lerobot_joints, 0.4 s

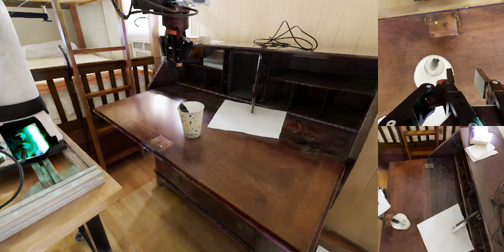R joints -6 -13 -25 -142 -4 126 -18, 362 -217 225, -9 7 -99, 17 98 6, 34. Camera -34 -642 344, 65 59 -48, 67 -74 -1
{"j1.pos": -6.0, "j2.pos": -12.8, "j3.pos": -25.4, "j4.pos": -142.3, "j5.pos": -4.3, "j6.pos": 126.0, "j7.pos": -17.6, "grip.pos": 38}

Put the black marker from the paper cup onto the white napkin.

{"j1.pos": -7.0, "j2.pos": 7.0, "j3.pos": -26.1, "j4.pos": -129.8, "j5.pos": 0.8, "j6.pos": 122.7, "j7.pos": -12.5, "grip.pos": 39}
